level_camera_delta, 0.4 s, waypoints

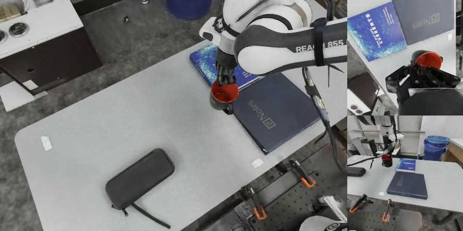R 156 600 376, 1 100 -7, 19 -7 -98, 6. Camera 768, 0 92 39, 100 0 0

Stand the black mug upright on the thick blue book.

R550512674498499499494
